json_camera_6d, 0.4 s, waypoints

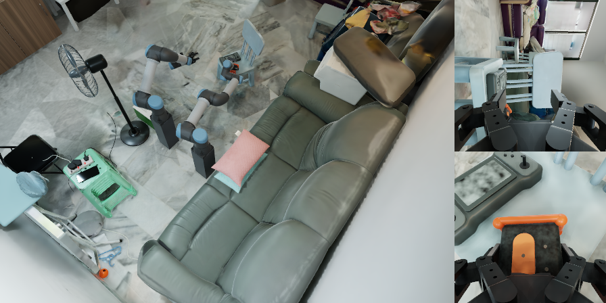R 61 -857 3168, 22 -12 97, 93 34 -17, 74. L -299 -963 3113, 89 -40 20, -1 -45 -89, 59. Camera 2771, 0 -45 -89
{"right": {"position": [0.061, -0.857, 3.168], "rotation": [0.307, -0.933, -0.186, 0.925, 0.339, -0.171], "gripper": 0.074}, "left": {"position": [-0.299, -0.963, 3.113], "rotation": [-0.447, -0.797, 0.407, -0.006, -0.452, -0.892], "gripper": 0.059}}

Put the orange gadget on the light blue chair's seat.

{"right": {"position": [0.060, -0.855, 3.172], "rotation": [0.307, -0.933, -0.187, 0.925, 0.339, -0.171], "gripper": 0.034}, "left": {"position": [-0.299, -0.963, 3.113], "rotation": [-0.447, -0.797, 0.407, -0.006, -0.452, -0.892], "gripper": 0.059}}
